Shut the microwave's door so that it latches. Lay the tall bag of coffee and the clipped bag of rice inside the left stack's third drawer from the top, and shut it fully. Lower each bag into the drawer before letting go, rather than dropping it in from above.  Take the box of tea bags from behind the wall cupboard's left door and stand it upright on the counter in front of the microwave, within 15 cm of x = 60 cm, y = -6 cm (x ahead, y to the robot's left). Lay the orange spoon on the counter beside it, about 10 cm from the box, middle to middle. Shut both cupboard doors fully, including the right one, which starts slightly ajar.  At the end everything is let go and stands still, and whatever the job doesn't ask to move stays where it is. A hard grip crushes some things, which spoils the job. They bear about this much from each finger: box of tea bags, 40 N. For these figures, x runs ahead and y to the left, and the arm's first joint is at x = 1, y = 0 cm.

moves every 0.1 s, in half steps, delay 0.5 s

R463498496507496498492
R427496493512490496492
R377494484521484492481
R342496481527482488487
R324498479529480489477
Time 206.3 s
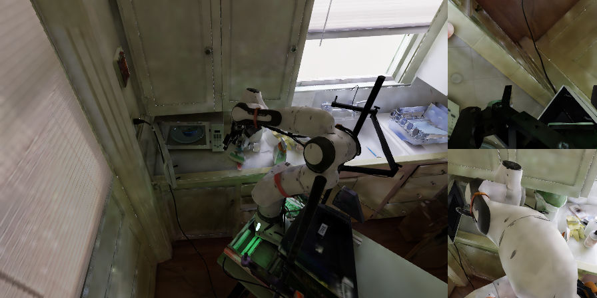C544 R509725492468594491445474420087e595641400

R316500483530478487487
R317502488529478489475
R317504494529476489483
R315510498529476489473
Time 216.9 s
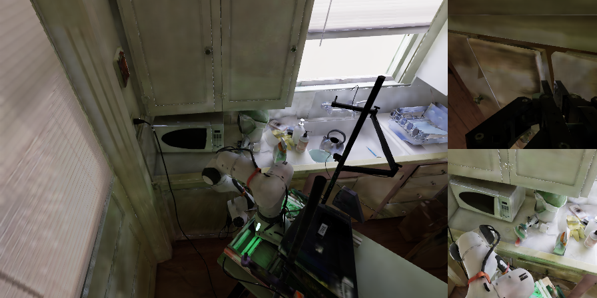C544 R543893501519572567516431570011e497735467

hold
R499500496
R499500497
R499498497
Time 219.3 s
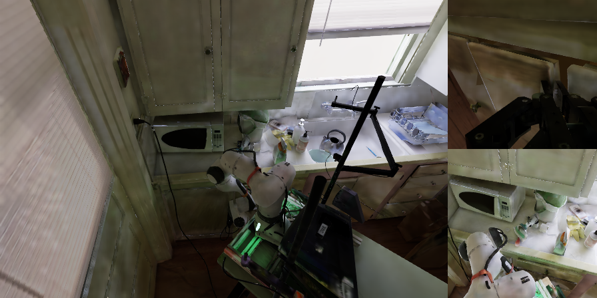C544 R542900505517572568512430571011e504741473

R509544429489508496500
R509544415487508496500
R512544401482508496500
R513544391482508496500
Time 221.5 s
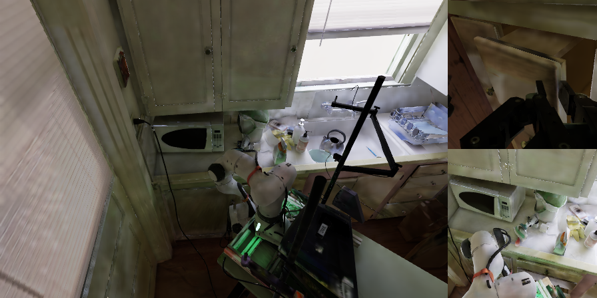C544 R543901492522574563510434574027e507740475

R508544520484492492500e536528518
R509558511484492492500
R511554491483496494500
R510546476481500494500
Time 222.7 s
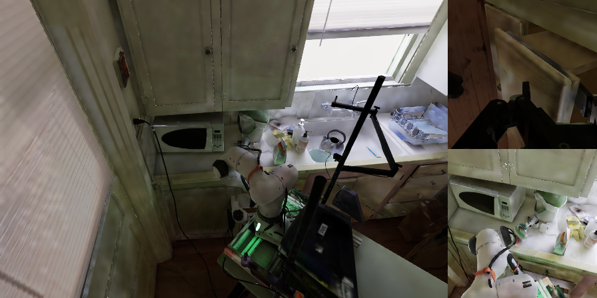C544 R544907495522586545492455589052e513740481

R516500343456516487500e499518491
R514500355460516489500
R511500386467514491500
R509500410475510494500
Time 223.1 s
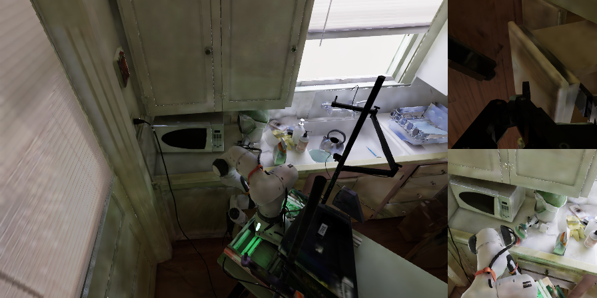C544 R546907483530590531495469595052e513739481

R506502439483508494500
R503500459489506496500e499508496
R504500470492504497500e501506498
R503500472494504500500
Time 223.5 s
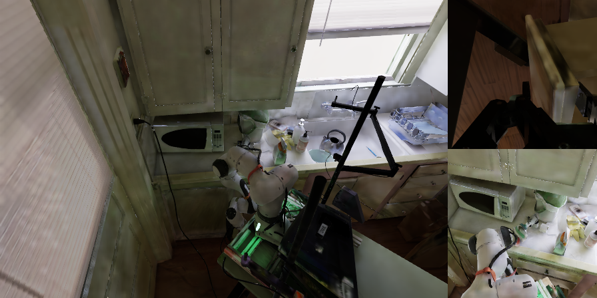C544 R548906462538592509501490600052e513740481

R503500472494506500500
R503500472494506500500
R503500472494506500500
R503500472494506500500
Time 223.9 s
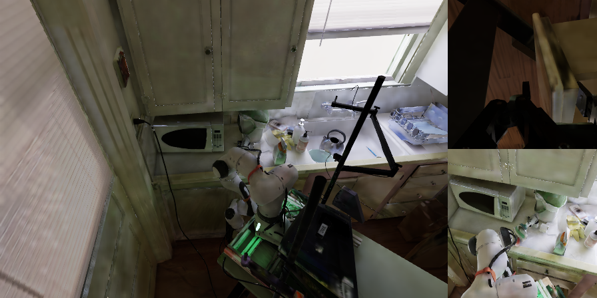C544 R548906456541591502502496600052e513741480

R501472484494506500500
R497446495494506500500
R496418505496506499500
R494394517498508499500
R500500500500500500500
R500500500
R503512499
R504512501
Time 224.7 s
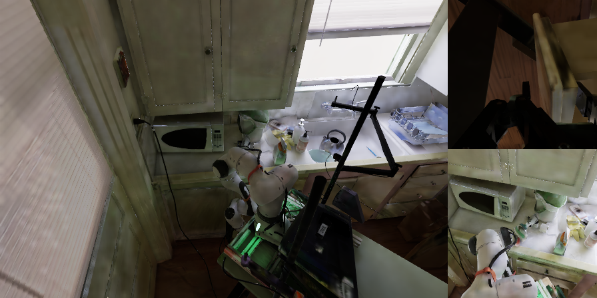C544 R548906456540591502502497600052e513741480

R504512501
R510490509500500500506
R514466515501502498506
R518442523
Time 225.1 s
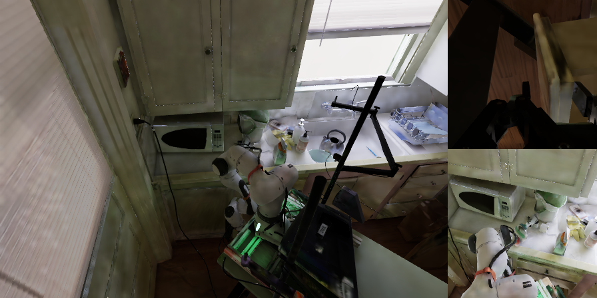C544 R547903456540592501503498600052e512738481

R518420533503506499500
R512382546509516499500
R503350554515526499500
R493316561523540499500
R483292564529548501500
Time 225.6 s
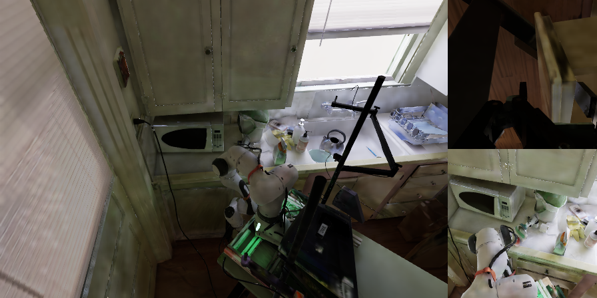C544 R548903455541591501503498600058e512737481

R476276566535554501500
R474270565539558502500
R473268563543560504500
R474268561544562506500
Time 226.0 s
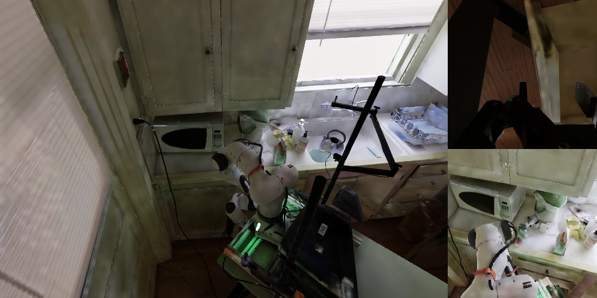C544 R550893459542591500510495599057e512728484

R475270563546562509500
R478272566547562509500
R481276572551564513500
R480278573551564517500
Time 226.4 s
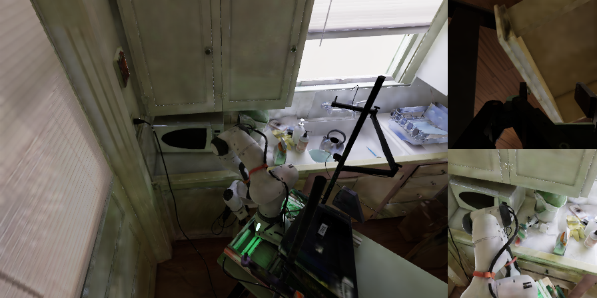C544 R545868467541591503535482592057e513702485

R482282578553566520500
R483286583553566524500
R488298589551566525500
R491308592548564526500
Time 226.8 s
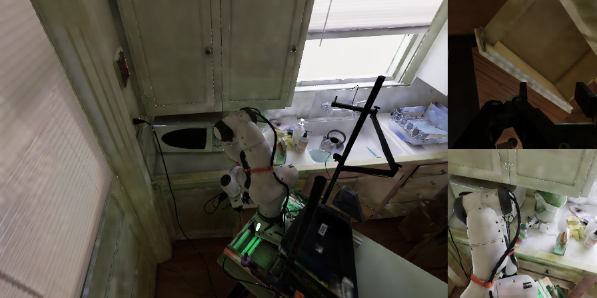C544 R540842476538592508561468573057e519673478

R493330603546562528500
R494346614541560528500
R496366632539560530500
R493380647537562529500
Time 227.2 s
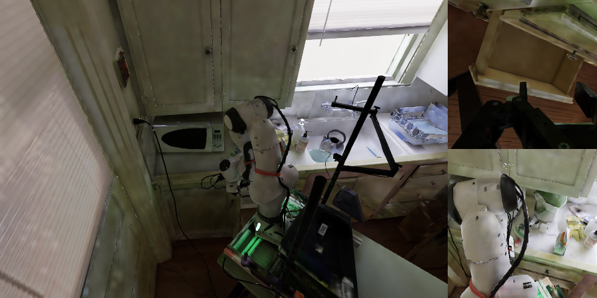C544 R536816489535592517582461542057e532648463

R492394664537562529500
R489402673535564528500
R486414670533562528500
R485424666531558527500
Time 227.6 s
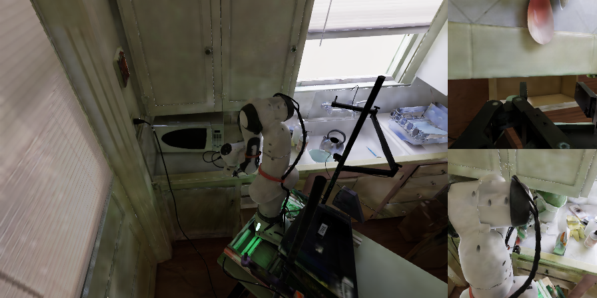C544 R534794506530592527594467507057e546636447

R487442641526550523500
R486458618522542518500
R487474578515528513500
R486484548510518508500
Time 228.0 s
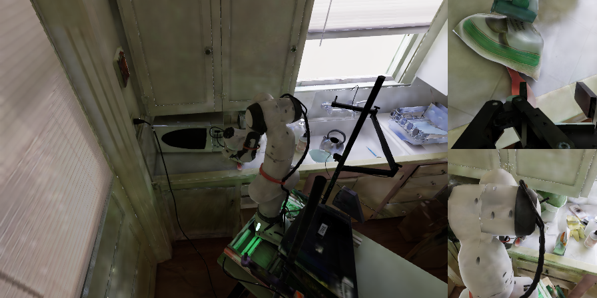C544 R534780529526591533595482475057e551634443

R489490526506512506500
R491488516504510506500
R489486513504508506500
R489484513505506504500
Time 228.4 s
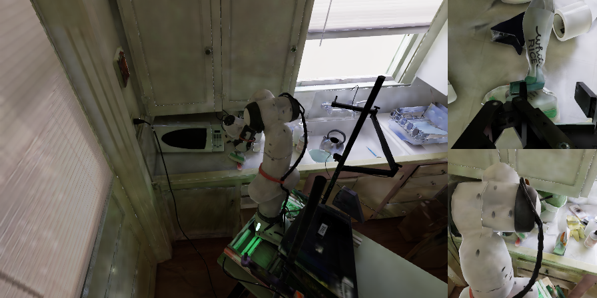C544 R533772548525589538588495453057e550635447

R490486511505506504500
R492490506
R496494501
R499498497
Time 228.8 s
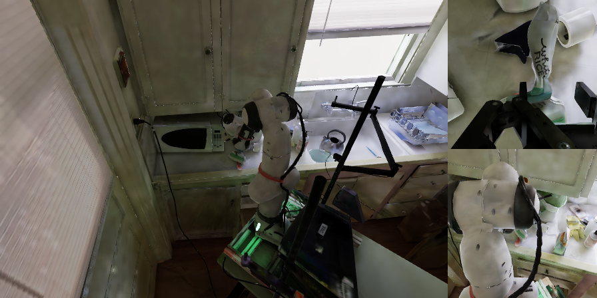C544 R533772551525589538587497450057e549636449

hold
hold
hold
hold
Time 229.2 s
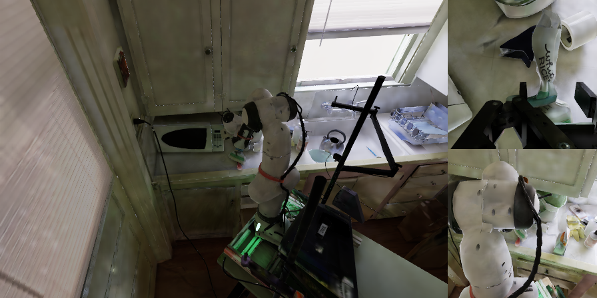C544 R532770553524589540585500448057e548636449

hold
hold
hold
hold
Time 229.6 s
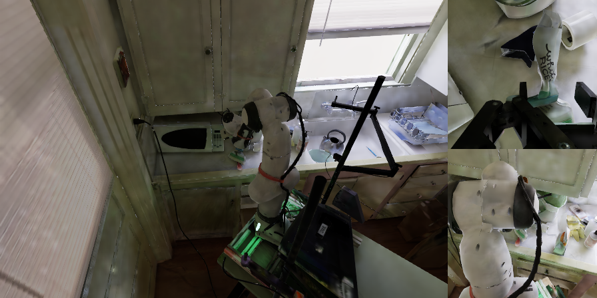C544 R531770552524588540585500447057e548636449

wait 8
R506502508
R511508518
R516514527
R520520536
R518526542
R517532550
R513538555
R513540557499494502500
R511542556499494502500
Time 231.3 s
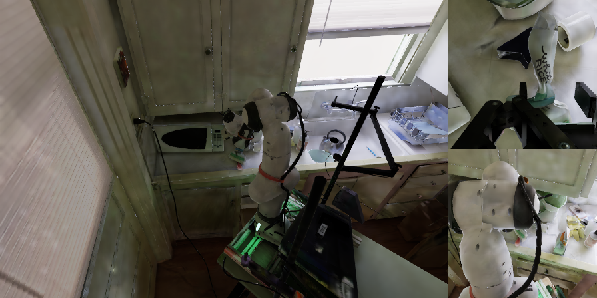C544 R533770553525588539584500446057e548636450

R509544556501494503500
R509544556501494503500
R509546556501494503500
R505538548501494503500
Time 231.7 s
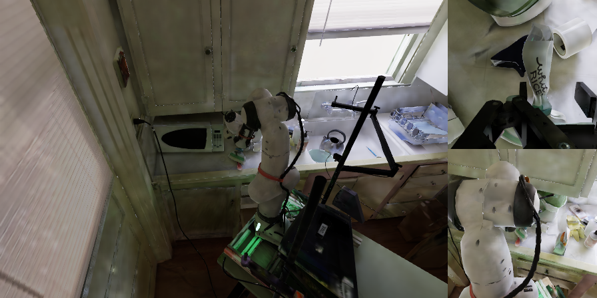C544 R536772555526588539584499445057e548637452

R500530538501494503500
R496522530501492503460
R493518527501492503460
R494516525501494503460
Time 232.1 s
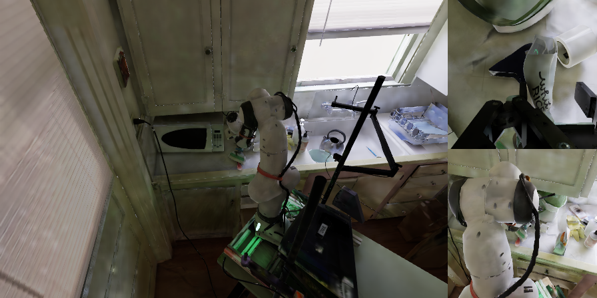C544 R539776560527588538584499445057e546640457

R494516523501494503460
R498516520501494503464
R497514514499496502471
R497512508499498502473
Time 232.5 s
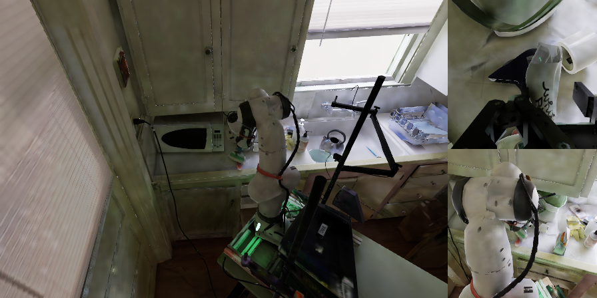C544 R540778562527588538584498445049e545642460

R497508501500500500475
R495506496500500500475
R496504494500500500476
R496502494
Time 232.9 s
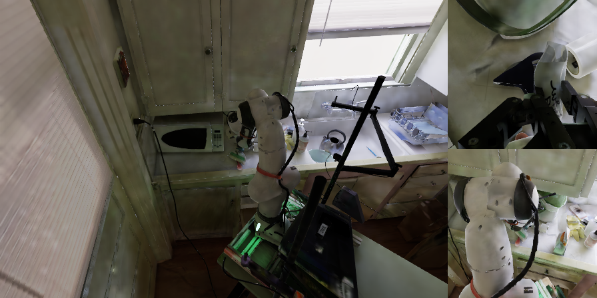C544 R540779565525588540585500447026e545643461

R496502494
R496502494
R496502494
R497502495
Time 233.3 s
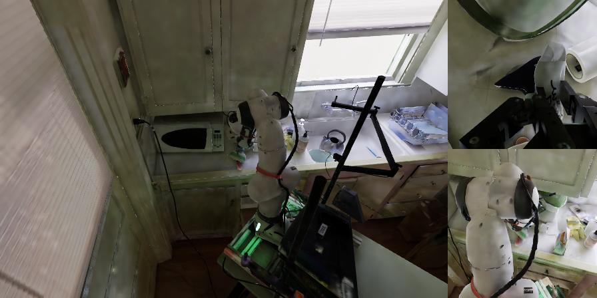C544 R540780566525588540586500448024e544644463

R497502495
R497502495
R499502496
R500502494
R500502494
R499502496
R499502496
R500482487
R502464480
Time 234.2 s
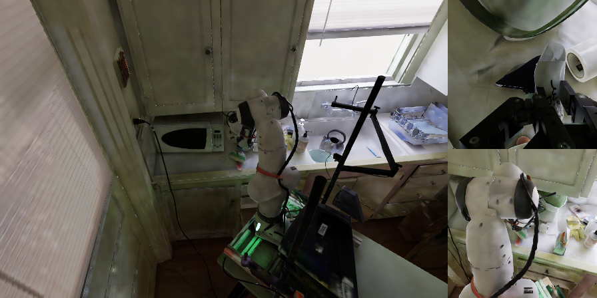C544 R540780566524588540586500448024e544644463

R504448463500500500490
R509432448501500498490
R516422434
R521414423
R521424435501500496478
R518438453503500497479
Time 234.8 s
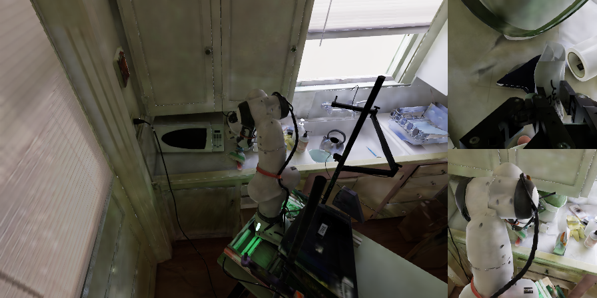C544 R539780566524588540586500448024e544644463

R516450470501500496479
R517462480502500494479
R517466487
R514466490
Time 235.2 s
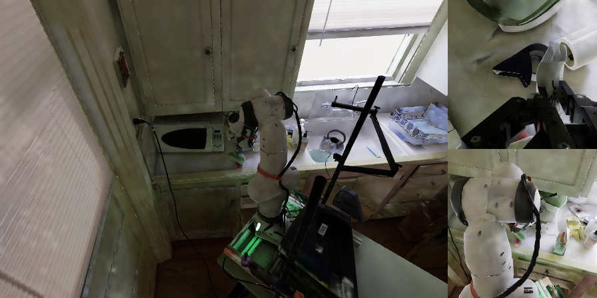C544 R539775559523589540586501449020e547640457

R511468493
R508472494
R506482496
R505492497
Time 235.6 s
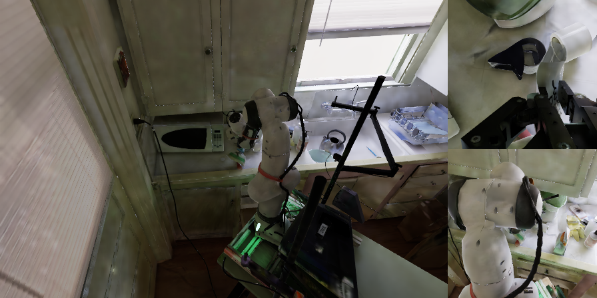C544 R539772556523589540586501449020e550637452

hold
R501506503
R501506504
R498506506
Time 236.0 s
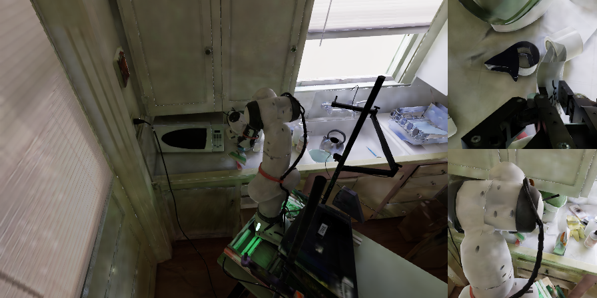C544 R541769554525588541586500449020e551636449

R498504506
R498504506
R498504506
R498504506
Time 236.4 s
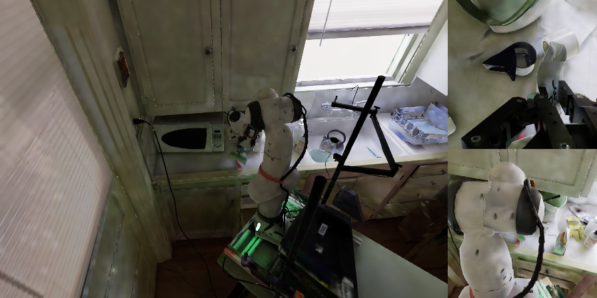C544 R541768554525588541586499449020e552635447

R498504506
R498504506
R498504506
R497502508
R497500508
R496500505
hold
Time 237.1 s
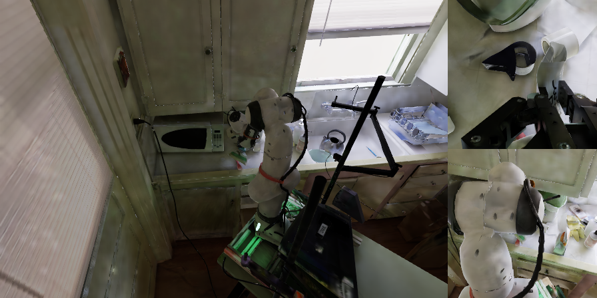C544 R541768553525588541586499449020e552635447

hold
hold
hold
R494502460497500497490
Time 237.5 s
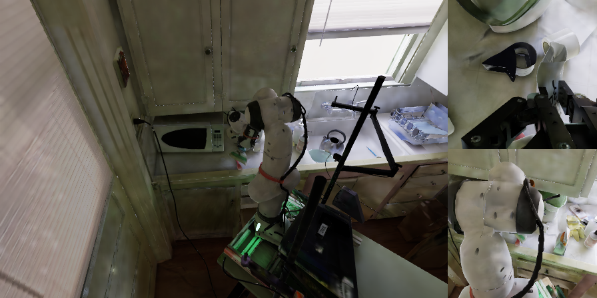C544 R541768554526588541586499449020e552635448

R490502421494500492490
R487506367492498485490
R488502325492498479490
R490498303494496475490
R496498296496496473490
R503508312498496474490
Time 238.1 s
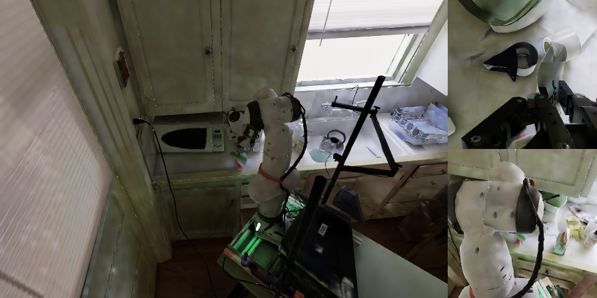C544 R541769554526588541586498450019e551635447

R510520330502496475490
R516540358504496476490
R516558377506496475490
R518586394509496473490
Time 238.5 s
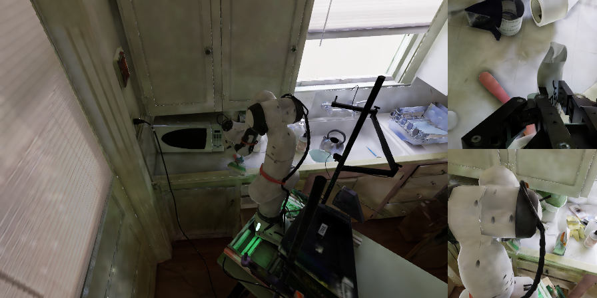C544 R536774533533587536587487452019e552633441

R516614406509496472490
R518644426512494470490
R519664441512492470490
R521680467515488473490
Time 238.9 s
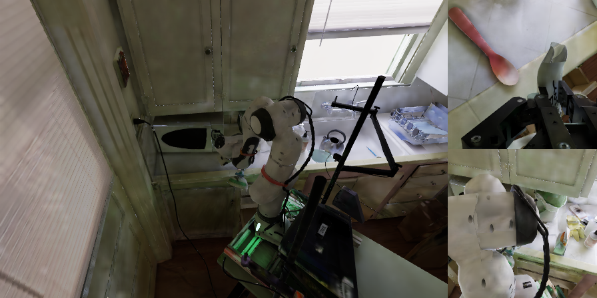C544 R534780508541584535586476456019e552632434

R523692489518486477490
R529700508521484480490
R534704518520482484490
R544704527521478488490
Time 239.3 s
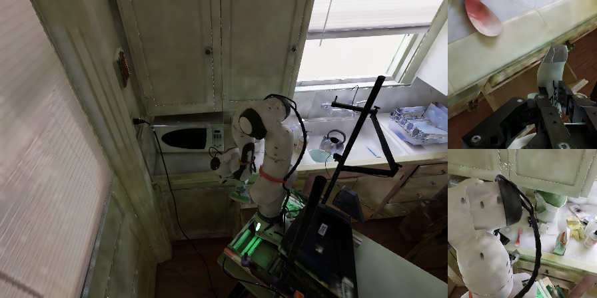C544 R536795492549578538584468457019e540637443

R552700534520476492490e386744551
R562690542518476496490e417736534
R565682547517474499490
R561658545514476503490
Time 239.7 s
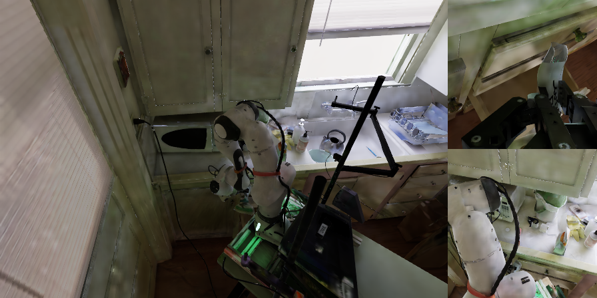C544 R540816489554571546583462460019e518654459

R556640540511478504490
R551622536507482504490
R546610532504482506490
R547606528502484507490
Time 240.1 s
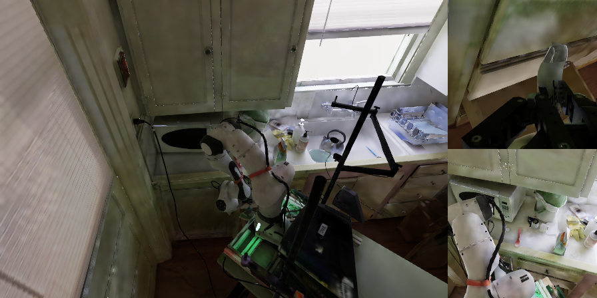C544 R548847492552564557586460467019e499690470

R551604523499486508490
R556604516495490509490
R557606513492492510490
R556608508487494513490e578586545
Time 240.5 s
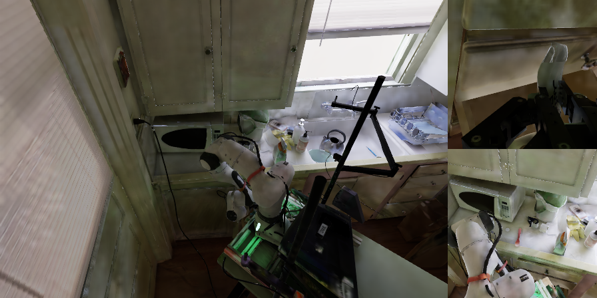C544 R557865497546561564588461473019e496713472

R553610505485494514490e589580549
R542602501484496516490
R530592499486498516490
R508578494488500517490
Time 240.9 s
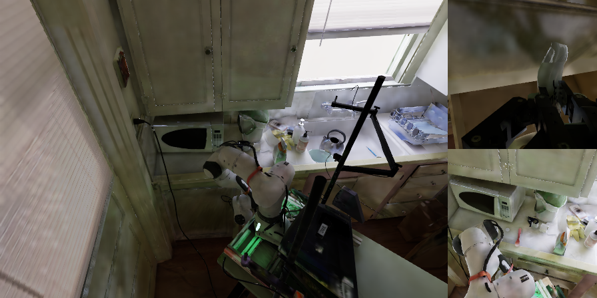C544 R564882501539563567591463482019e501730473

R488568492490500518490e559532526
R478554489492500516490e551522523
R479544487493500515490
R485528487494502511490
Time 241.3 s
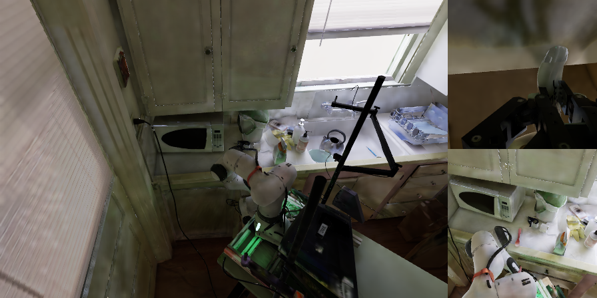C544 R571896503532569564594467489019e510741478

R492518487496502507490
R492510487496502505490
R492508485496502505490
R492506485496502505490
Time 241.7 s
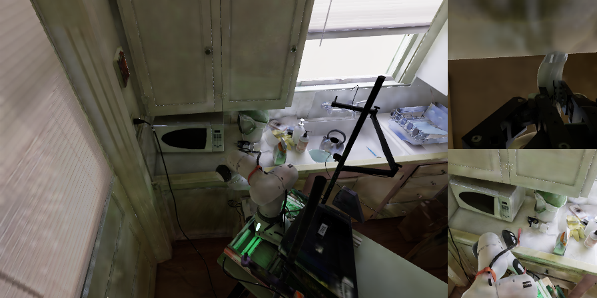C544 R571905503527574562596472492019e517747480

R495506484496502505490
R498504487
R501500492
R501498496
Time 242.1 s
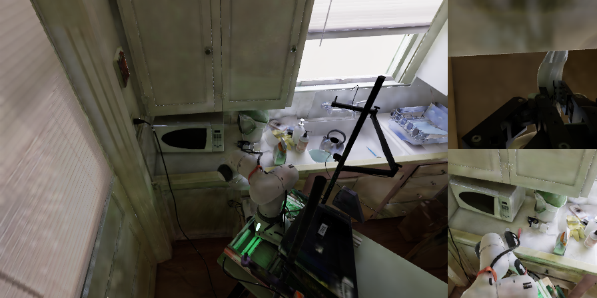C544 R570907504525574562596474492019e519748481

hold
R498496499
R497496501
R497496501
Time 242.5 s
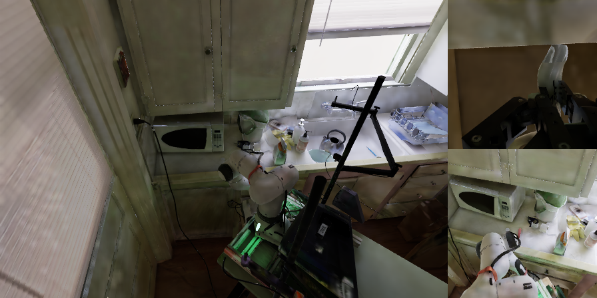C544 R569908502524576561597475492019e520748482

R497494501
R497494501
R497494501
R497494501
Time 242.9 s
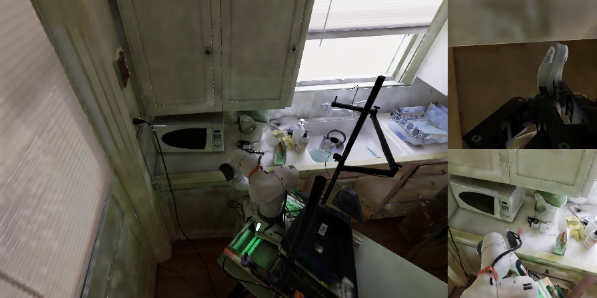C544 R570908501524576560597476492019e521748482

R497494501
R499494502
R500496500
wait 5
R501500503500500500540
R499500502500500500540
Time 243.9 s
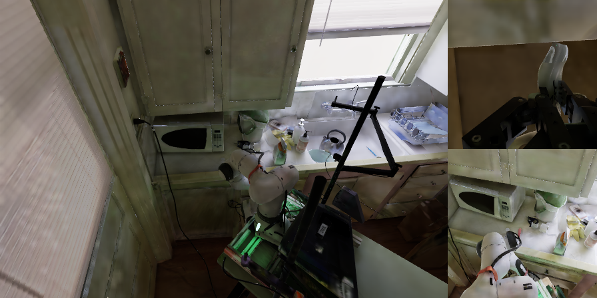C544 R569908501524576560597476492018e521748482

R499500502500500500540
R501500503500500500532
R502500501500500500524
R503502499500500500515
R502502501500500500507
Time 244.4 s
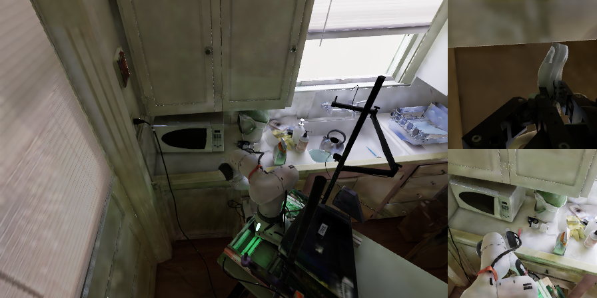C544 R569908501524576560597476492023e521748482

hold
hold
hold
hold
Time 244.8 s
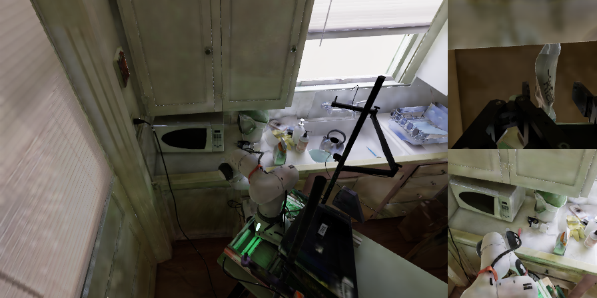C544 R569907502524576560597476492052e521748482

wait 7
R496476488498502499500
R491450476499504497500
R483418469497506497500
R473392468497510497500
R461356470496522499500e464352532
R455326470498532499500e468318534
R454304466501544503500
R456290460503552503500
